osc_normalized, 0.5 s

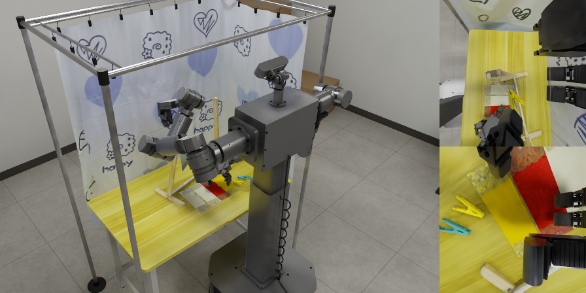R 390 -27 55, -10 -22 -97, -91 -38 18, 84, tips -60 -46 148, -84 -142 146, -60 -161 144, -6 -90 64. L 487 174 475, -28 -14 -95, 83 47 -31, 53, tips -57 80 131, -67 140 126, -44 165 129, -11 105 32. Camera -910 1076 1458, 63 -53 -56, -65 -76 0

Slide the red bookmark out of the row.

[-0.002, 0.002, -0.017, -0.002, -0.006, 0.003, -0.40, 0.000, 0.000, 0.000, 0.000, 0.000, 0.000, 0.000, 0.000, 0.000, 0.000, 0.000, 0.000, 0.000, 0.000, 0.000, 0.000, 0.000, 0.000, 0.13, 0.000, 0.000, 0.000, 0.000, 0.000, 0.000, 0.000, 0.000, 0.000, 0.000, 0.000, 0.000]
